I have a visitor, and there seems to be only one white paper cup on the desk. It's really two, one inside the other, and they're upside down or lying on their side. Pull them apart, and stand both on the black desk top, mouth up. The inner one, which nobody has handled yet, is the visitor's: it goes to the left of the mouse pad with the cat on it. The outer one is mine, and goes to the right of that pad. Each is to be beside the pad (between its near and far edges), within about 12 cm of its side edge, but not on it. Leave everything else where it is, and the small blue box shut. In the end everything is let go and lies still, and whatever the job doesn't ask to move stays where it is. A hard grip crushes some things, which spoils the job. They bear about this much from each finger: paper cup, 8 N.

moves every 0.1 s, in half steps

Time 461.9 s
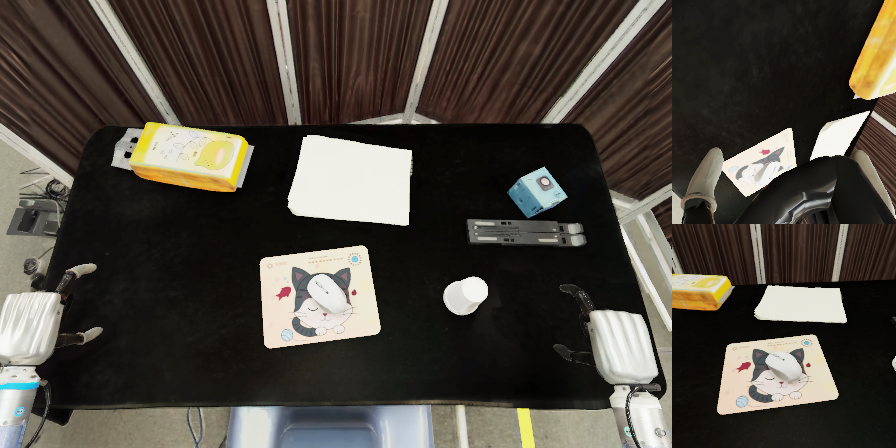C568 R600668272456579543501453588098e614593197 L391662279544578544499451587101e376592201

R478502513492498490495
R454504526481496479495
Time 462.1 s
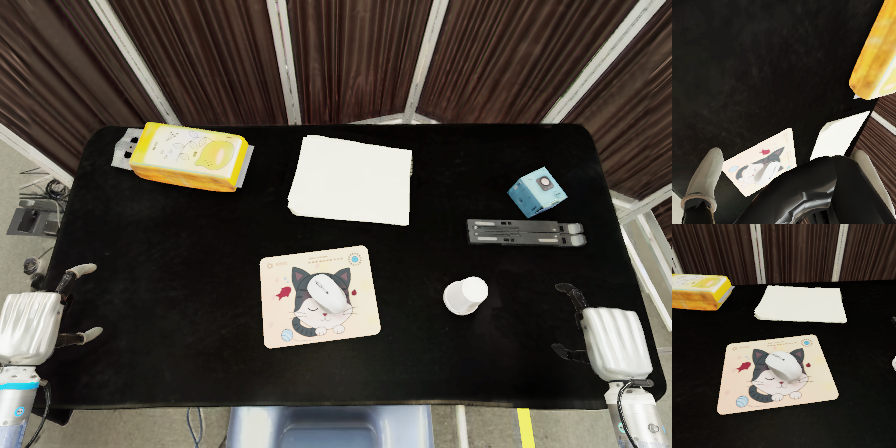C568 R597669274461583539498457590097e614591198 L391662279544578544499451587101e376592201

R438500534477494478494
R440502533477496476500
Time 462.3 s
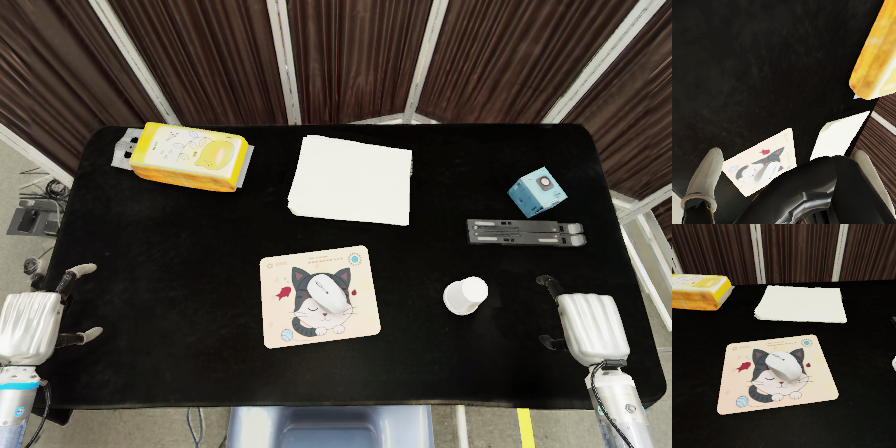C568 R591669277469590531492465593092e614588203 L391662279544578544499451587101e376592201

R440506533475496477494
R440506533475496479500
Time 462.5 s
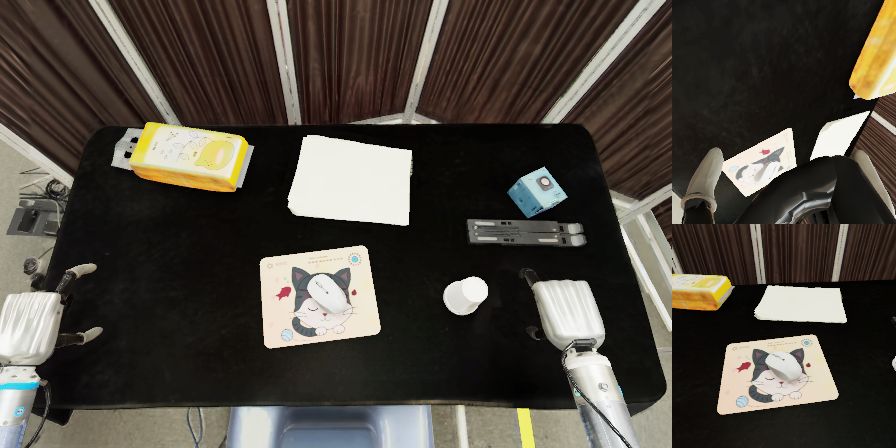C568 R585670281478595522487475596087e612585210 L391662279544578544499451587101e376592201

R440508533477496476494
R438512534477496478500
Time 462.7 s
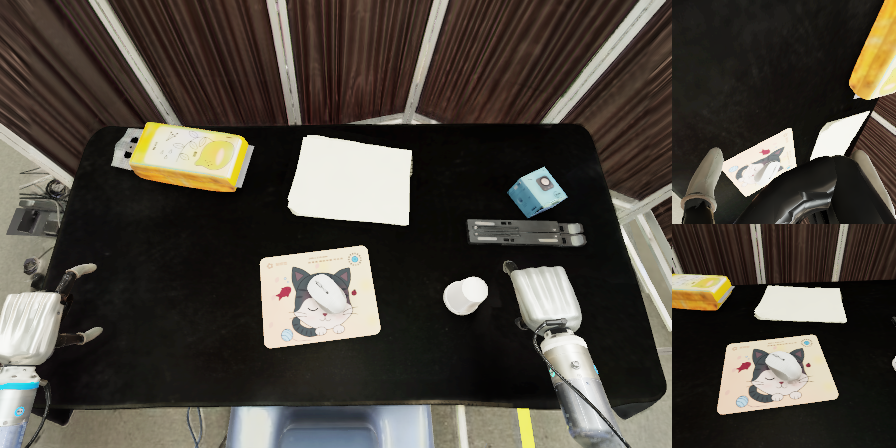C568 R580670284488598514483484597083e610584217 L391662279544578544499451587101e376592201

R459508519486498491500
R468512515488500492495
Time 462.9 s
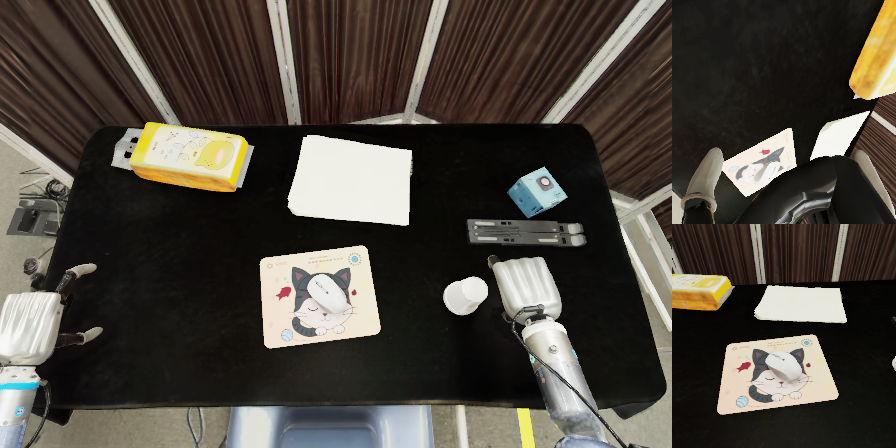C568 R576671286491599509482490598080e607585224 L391662279544578544499451587101e376592201

R473522516486500484495
R459518519488498490500
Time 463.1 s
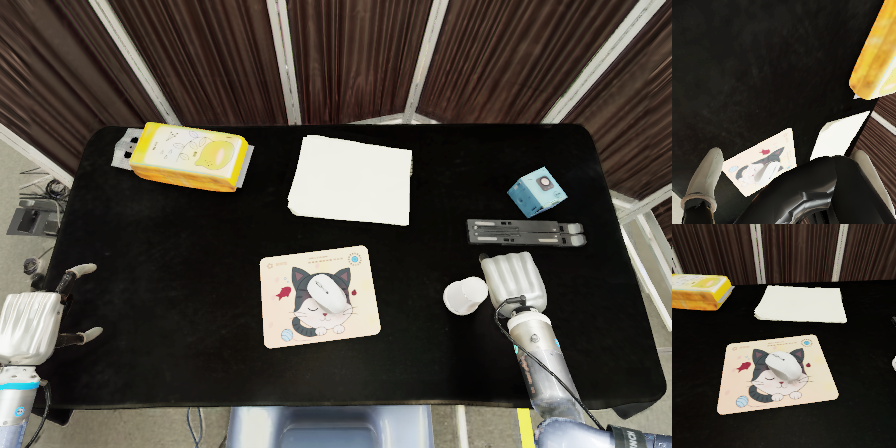C568 R572674288496600504481496598076e604586229 L391662279544578544499451587101e376592201

R474514512490498492500
R490516508495500495500
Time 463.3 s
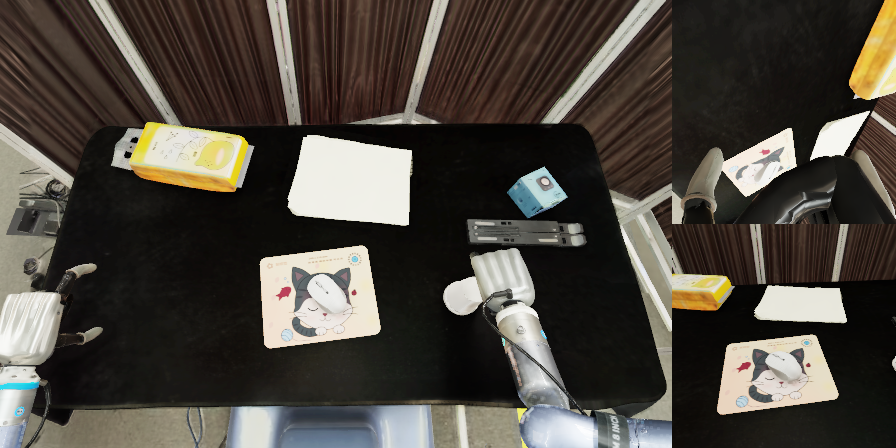C568 R570675289499600501480499598076e601586233 L391662279544578544499451587101e376592201

R497518503
R500518500
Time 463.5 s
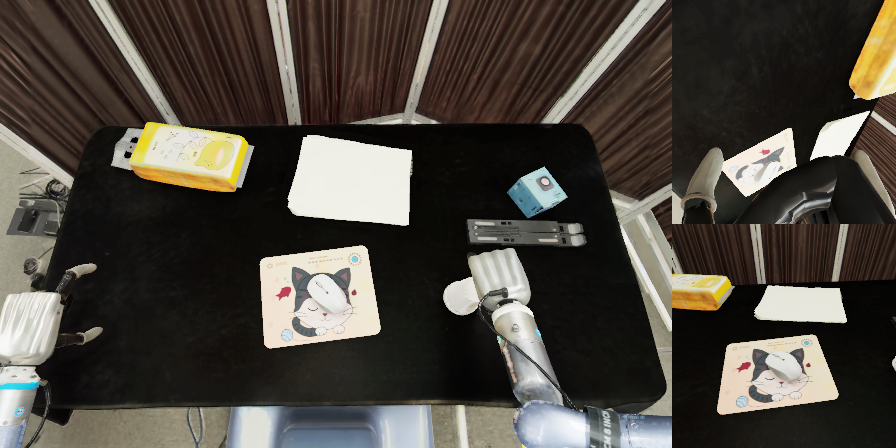C568 R570677289499600500480500598076e601588234 L391662279544578544499451587101e376592201

R500516500
R500516500
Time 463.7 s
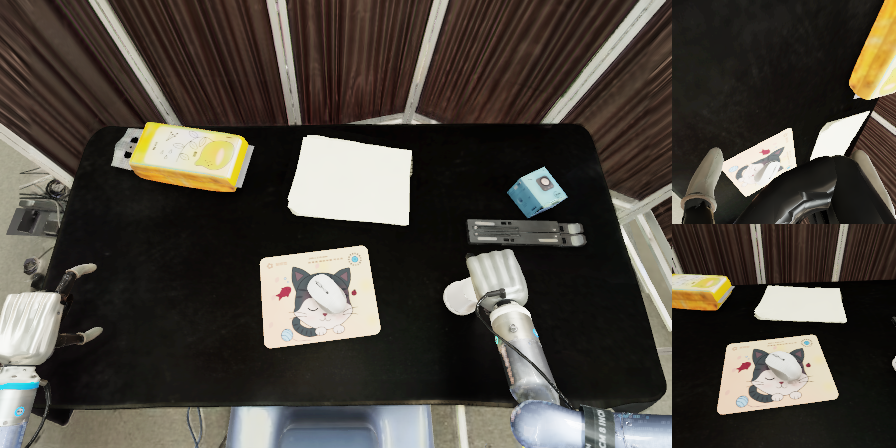C568 R570678289499600500480500598076e600589234 L391662279544578544499451587101e376592201

R500514500
R500514500
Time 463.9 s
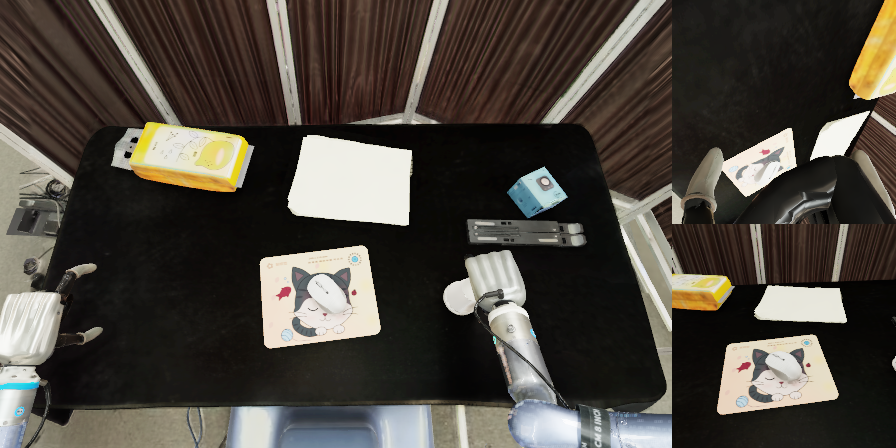C568 R570679289499600500480500598076e600590234 L391662279544578544499451587101e376592201

R500510500
R500504500
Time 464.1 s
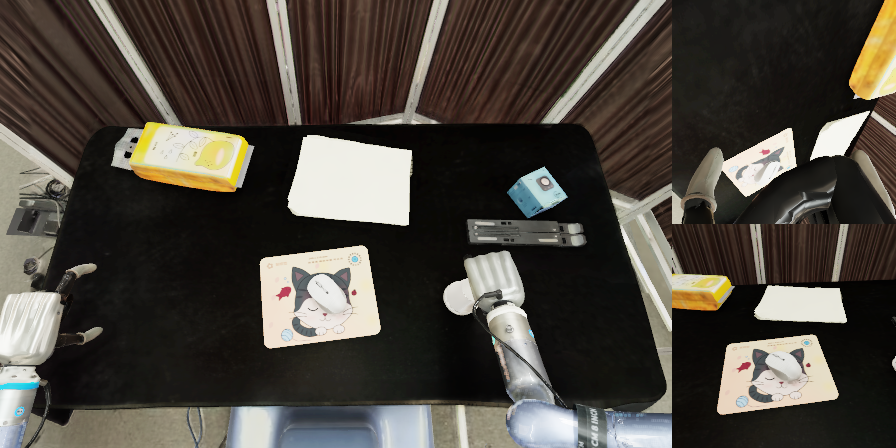C568 R570681289499600500480500598076e600591234 L391662279544578544499451587101e376592201

hold
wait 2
R502520502
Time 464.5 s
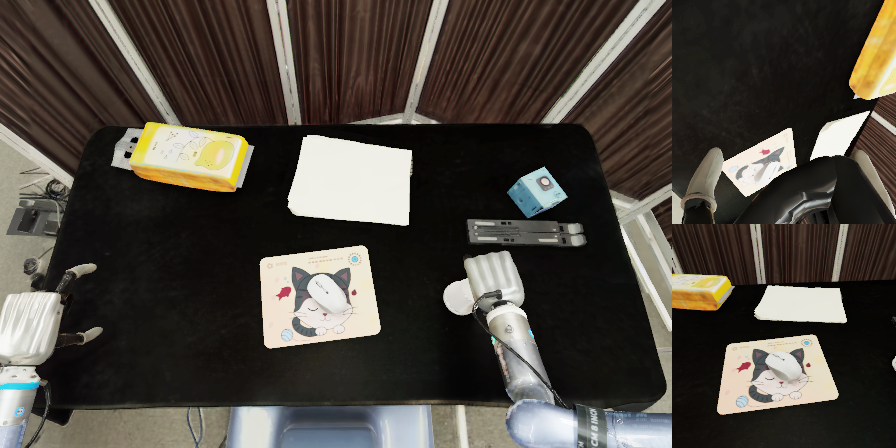C568 R570681290499600500481499598076e600592234 L391662279544578544499451587101e376592201

R502538502
R501542496
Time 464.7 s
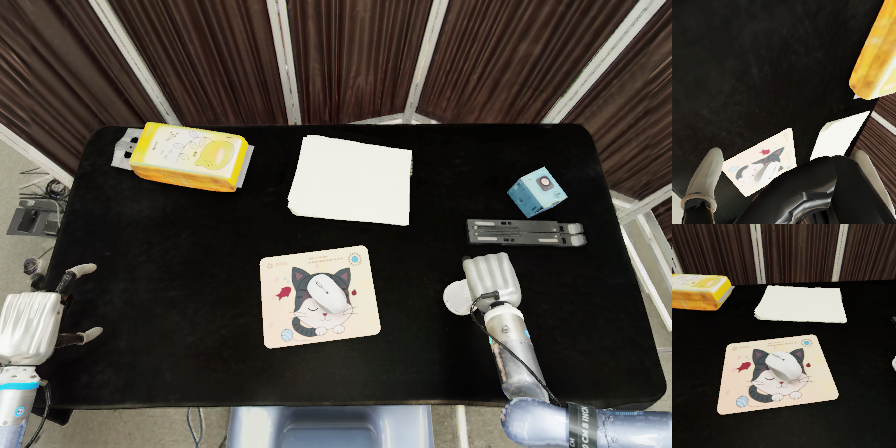C568 R570685290499600500481499598076e600595234 L391662279544578544499451587101e376592201

R500528498
R500520498
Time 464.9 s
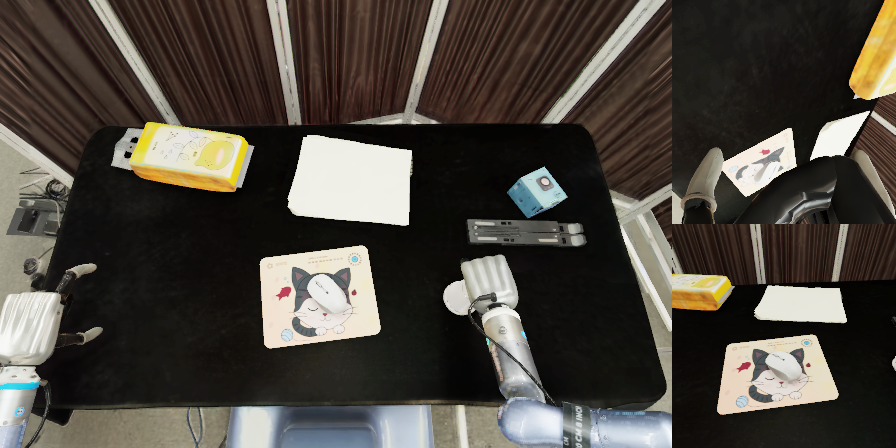C568 R570688290499600500481500598076e599598234 L391662279544578544499451587101e376592201

R498520498
R500520498
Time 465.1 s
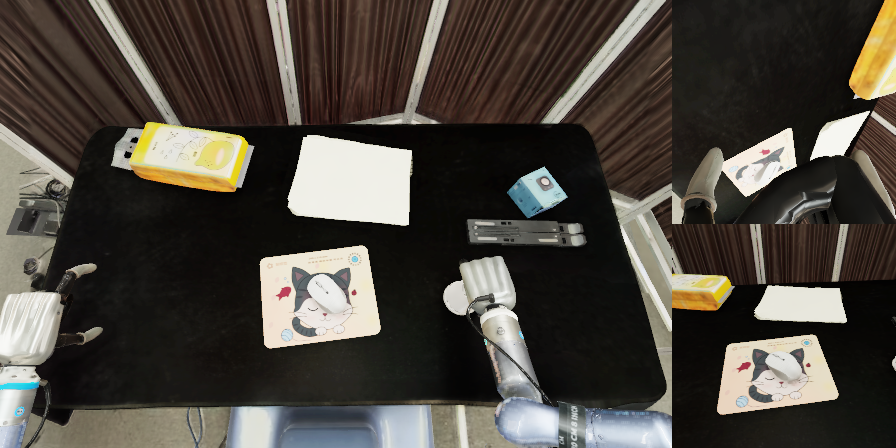C568 R570690290499600500481499598076e599599234 L391662279544578544499451587101e376592201

R500516500
R500516500
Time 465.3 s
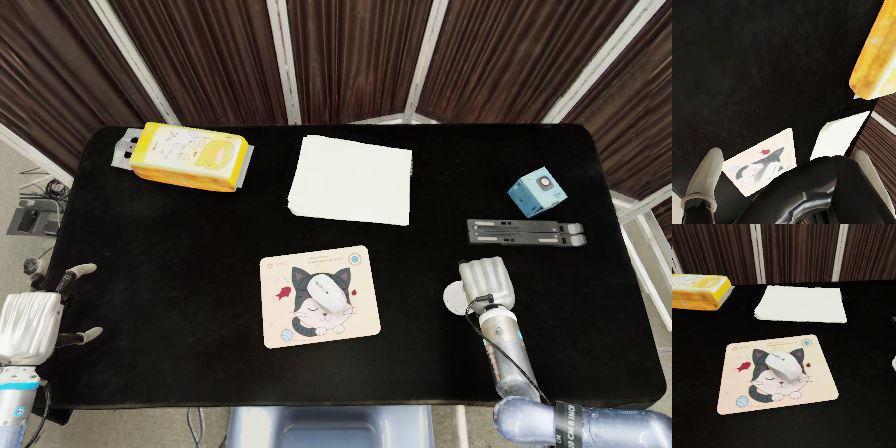C568 R570691290500600500481499598076e599600234 L391662279544578544499451587101e376592201

R498516498
R499516496
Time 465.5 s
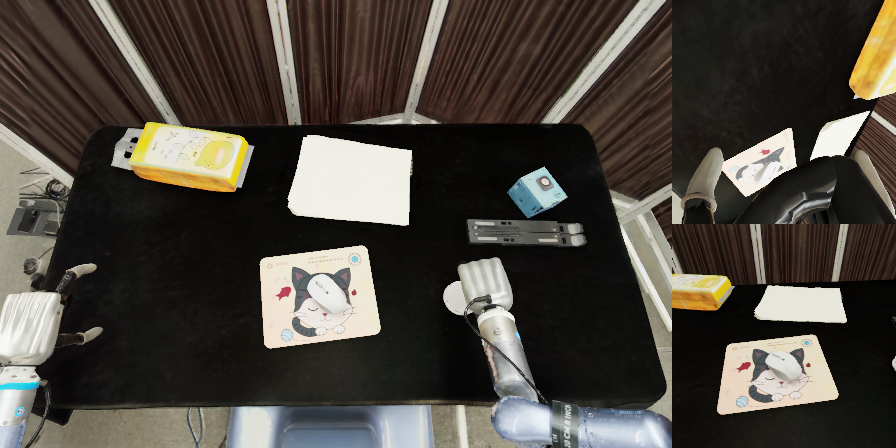C568 R570692290499600500481499598076e598602234 L391662279544578544499451587101e376592201

R500510498
R500504498500500498481
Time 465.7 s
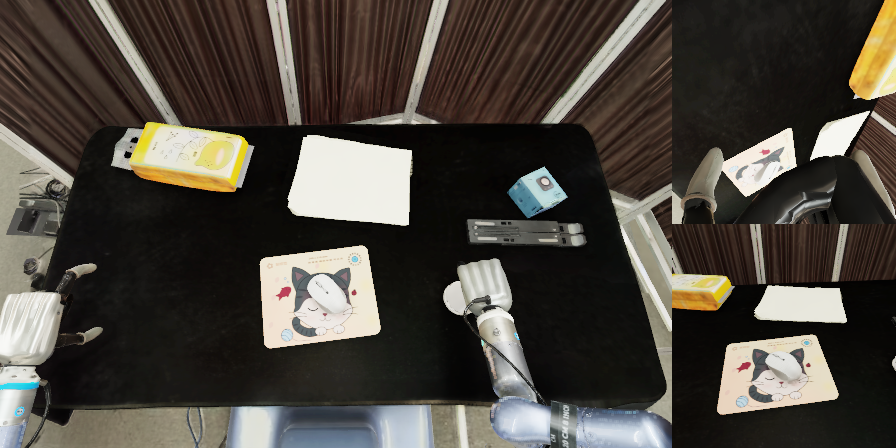C568 R570693290500600500481500598070e598602234 L391662279544578544499451587101e376592201

R500502500500500500481
hold
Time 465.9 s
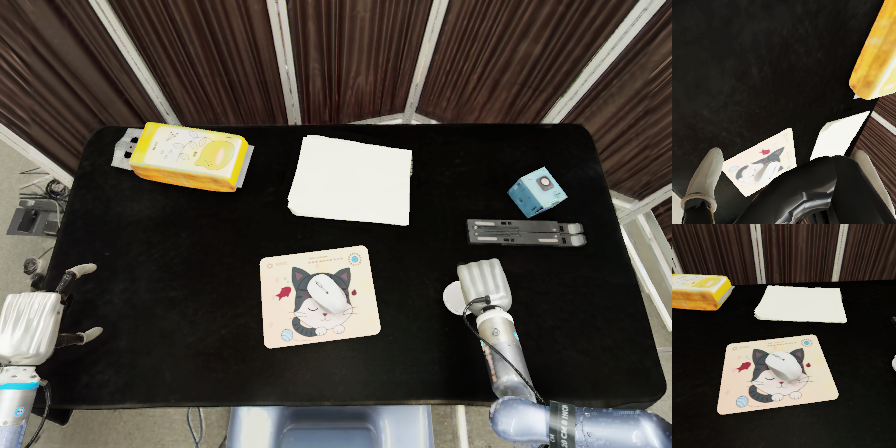C568 R570693290500600501481499598057e598602234 L391662279544578544499451587101e376592201

hold
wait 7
R500470498 L524500505498504492500
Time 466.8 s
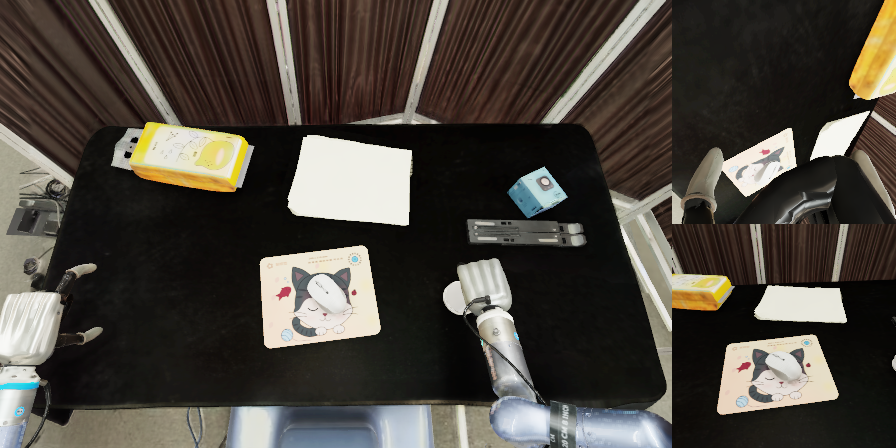C568 R570693290499600500481499598057e598602234 L391662279544578544499451587101e376592201

R500440498 L549500510496506482500
R499446506 L541500510497506486500
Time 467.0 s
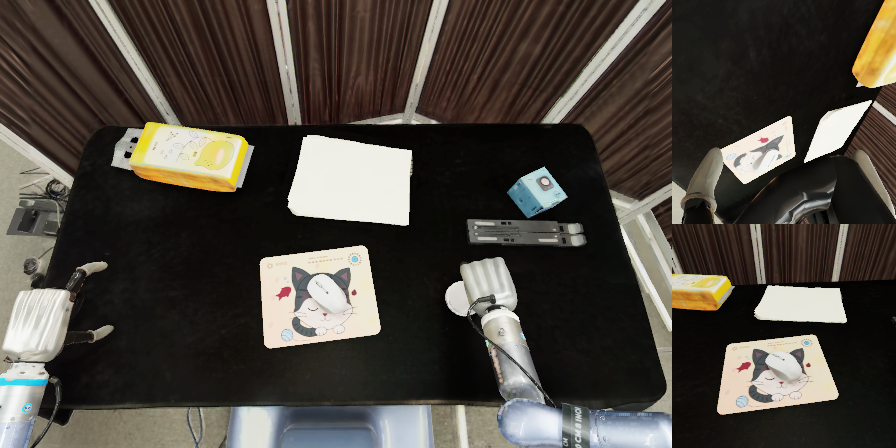C568 R570687289499600500480500598057e599597234 L397662280551575542498453588101e376592202

R502446508 L537500509495504487495
R498434502 L548500512494506483495
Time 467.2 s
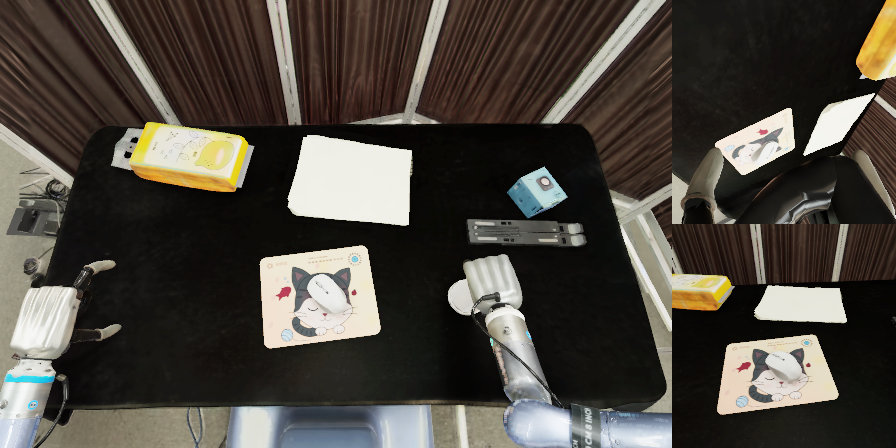C568 R570682289499600499481501598057e600592234 L401662280556573539497455589100e376592203

R497420507 L558498514496508480500
R499448504 L537500510497506488500
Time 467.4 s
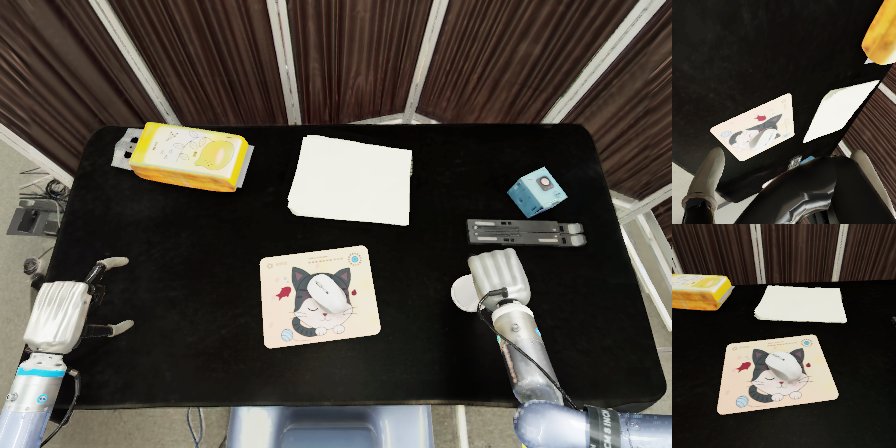C568 R570675289499600500481500598057e601586234 L406662282561570537496456590099e376592205

R498464511503498512500 L545502509497506486500
R492466512503496524500 L562500513495508478500
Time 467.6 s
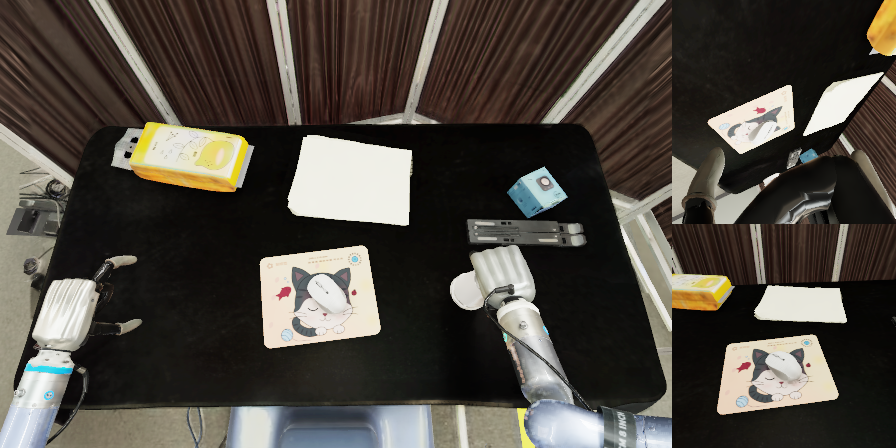C568 R569673290495600500480499598057e601583233 L408662282563569536496457590099e376593205

R497464515504496520500 L562500513495508478500
R495482513505496522500 L558500514494508481500
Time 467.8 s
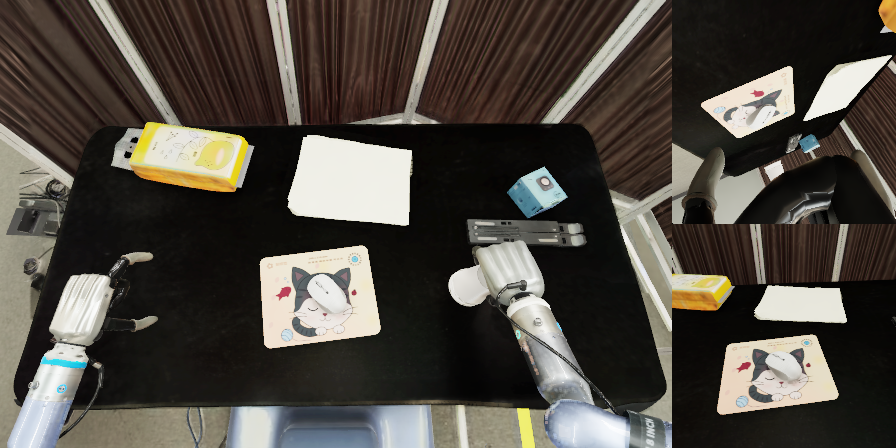C568 R569670291487599501479497598057e604578229 L415662284570564533496458591099e377594207

R494492518506496527500 L565500515493508477500
R497496513505496522500 L558498514496508480500
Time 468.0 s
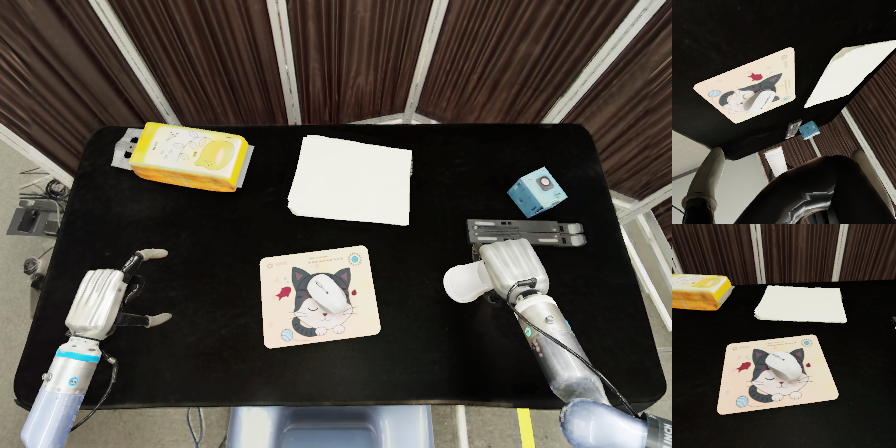C568 R568670292474597502479492598057e607578224 L423662285577557528495462592099e378595210

R495498515505496522500 L560500512496508480500
R492502518504496528500 L566500514495508477500
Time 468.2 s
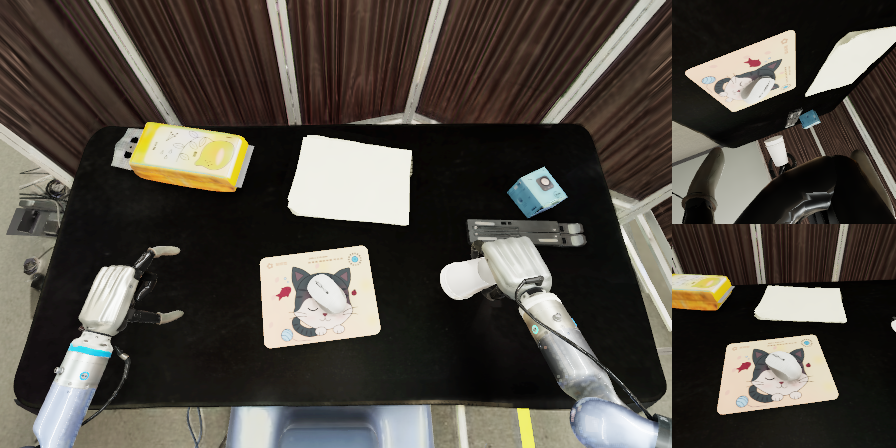C568 R567670294465594503480489597057e608579220 L429662287582552525494463593099e378597212

R495502515505496522500 L560500514494508481500
R493504514505494522500 L558500514494508481495
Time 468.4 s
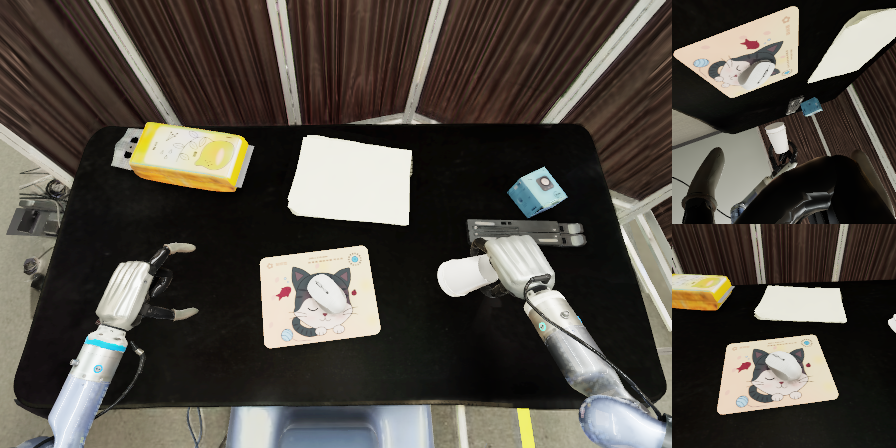C568 R567670295456590503480487597057e610582217 L435662288586547522495466594098e379599214

R487504515506494527500 L566500514495508477495
R493506514504496520500 L560502512496508480500
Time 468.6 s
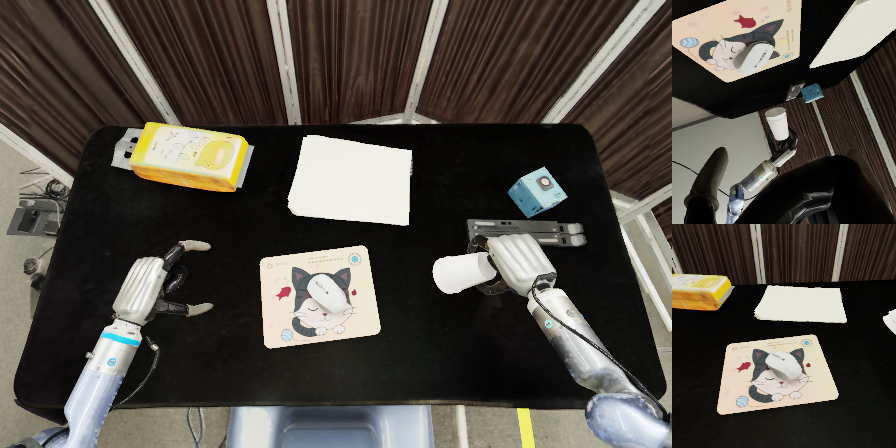C568 R566671296448585504480484597057e611586214 L442662289590540519495468595094e381601217

R486504513505496522500 L560500512496508480500
R483500516506496527500 L565500517495508478500
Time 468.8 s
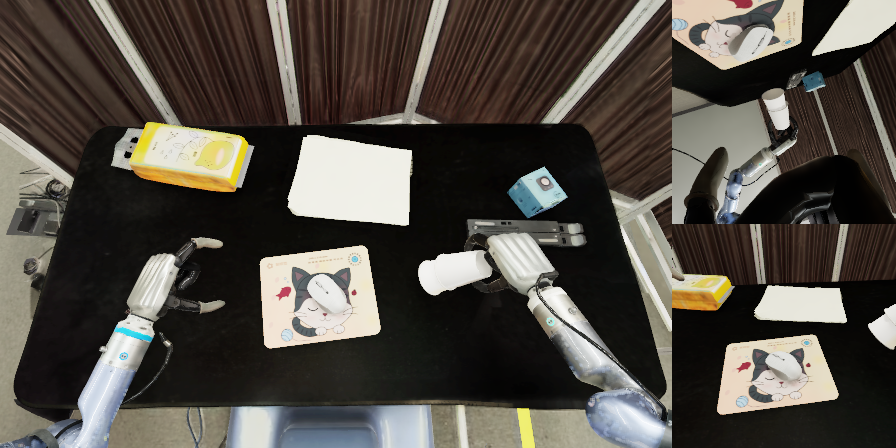C568 R565672298439579504482481596057e612589212 L448662291593533516495470595094e382604219

R488502511504496520500 L560500514494508481500
R482498510504496520500 L558500512494508481500
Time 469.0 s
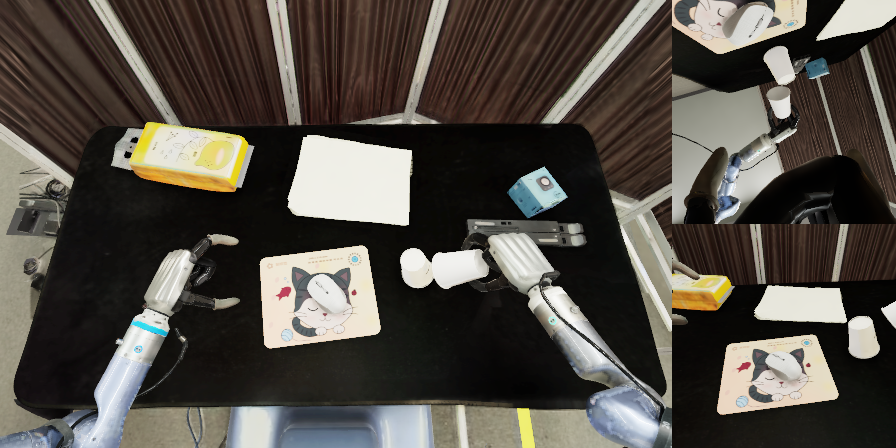C568 R563672298433574504483479596057e612593211 L454662292596527512495472596094e384607221

R474494512504496528500 L565500515495508478500
R478496511505496522500 L560500512496508480500
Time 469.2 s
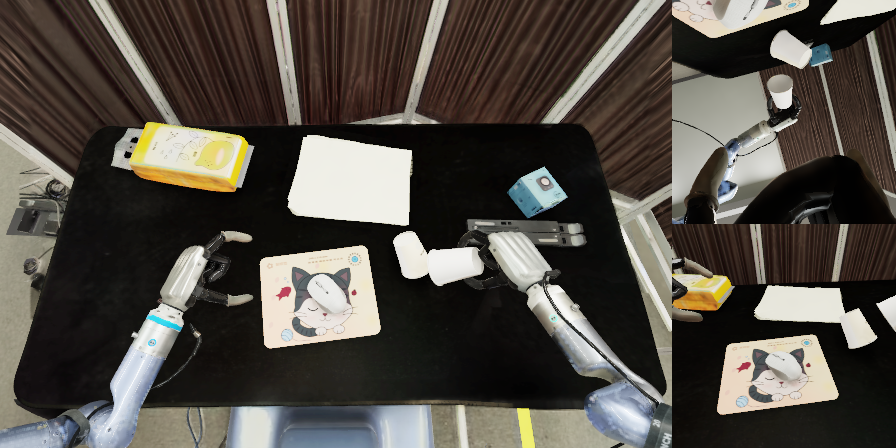C568 R561672299426567504485477596057e611595212 L460661293598519509496474597094e387610224

R473494508504496520500 L560500512496508480500
R465488508502498528500 L566500514495508478500
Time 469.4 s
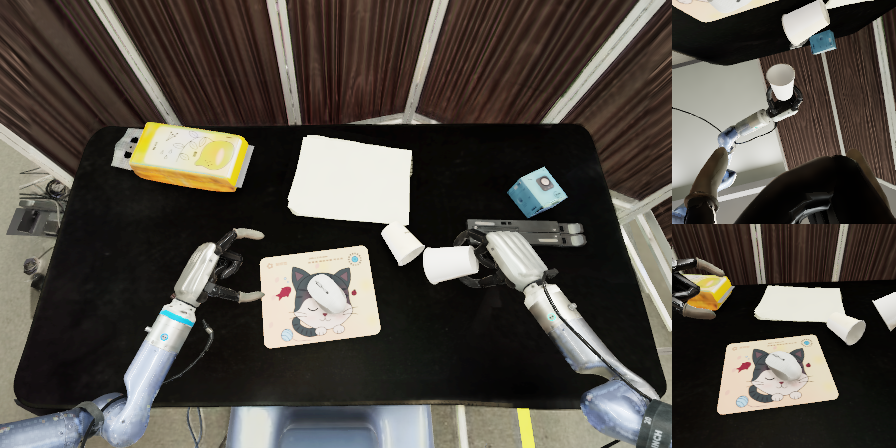C568 R559671300420560504487476596057e611598213 L466661295599512506497476597094e389612226

R469490507503498524500 L564500511494508481500
R464486506503498522500 L562500511494508481496
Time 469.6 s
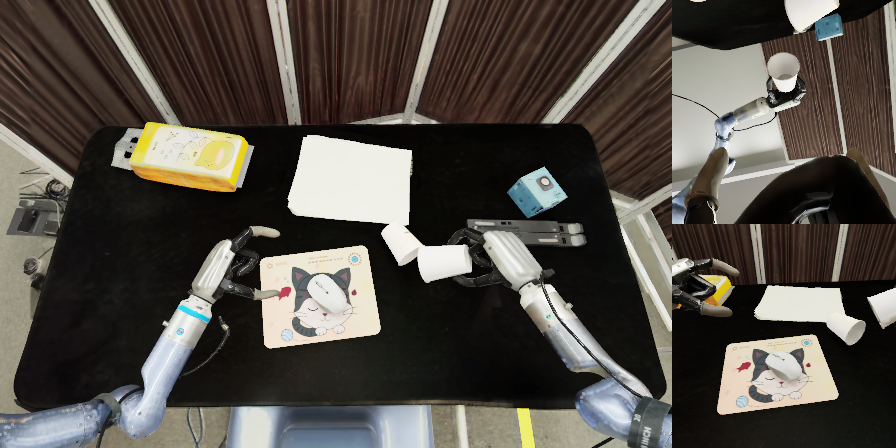C568 R556671300415552504489475596057e610600214 L472661296600505503498478598093e393616228

R456480505500500527500 L566500514495508478500
R458482503499500525500 L564500511496508482500
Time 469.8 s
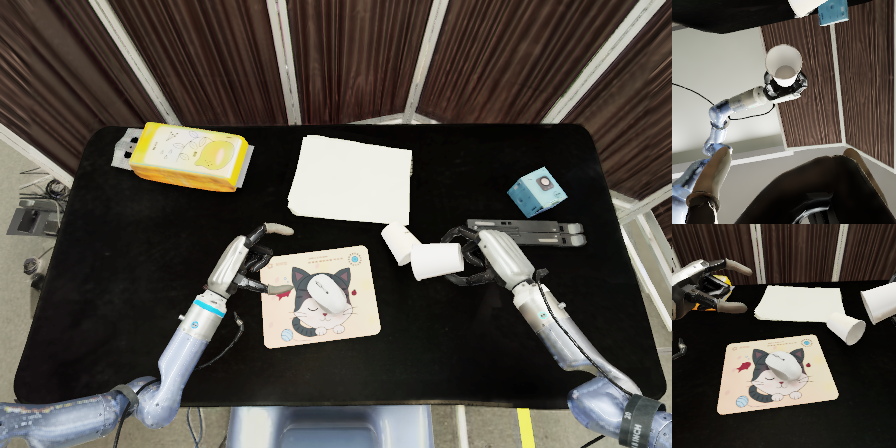C568 R552669301410544503491475596057e609602215 L479661297600498501499480598090e397619230

R455480501499500525500 L564500511496508482500
R449476501500500527500 L568498514495508478500
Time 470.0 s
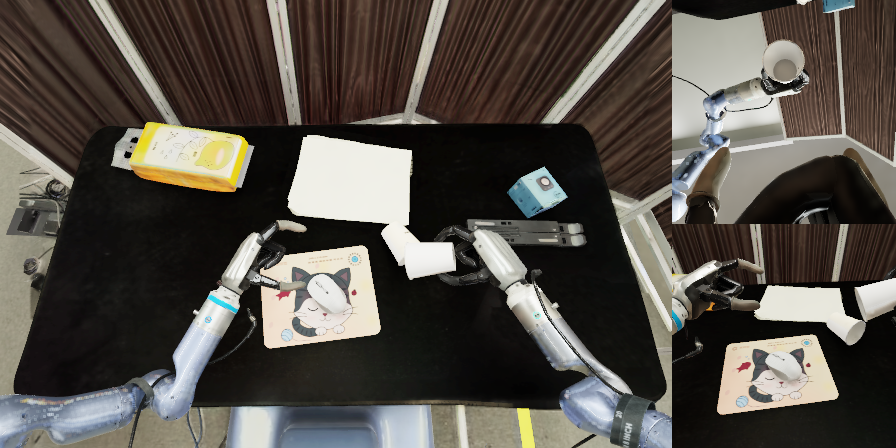C568 R548668301407536503494475597057e608604215 L485661299600490499500482598090e401622232

R449474501500500527500 L568500510496508480500
R447472501498500527500 L563498507497508484500
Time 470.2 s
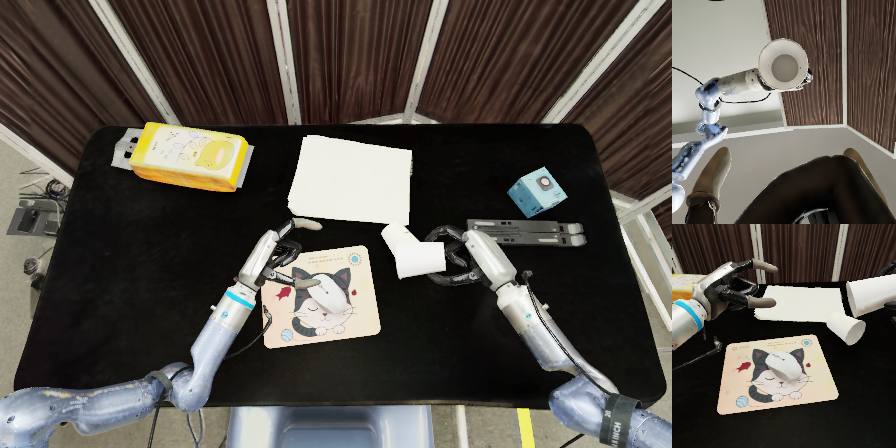C568 R543666300404527503496476597057e607606216 L491661300599484496501484599090e406625234

R447470501497502525500 L557498506497506486500
R451472500498502521500 L550498506497506488500
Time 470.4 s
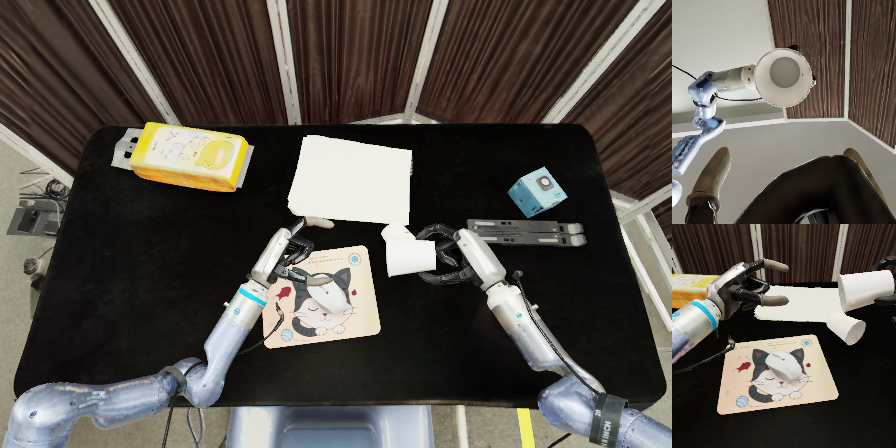C568 R538664300402520503499477597057e607608216 L497661300598479494502485599090e410627235

R463478500497502517500 L538500504498504490500
R473482500499500515500 L529498502
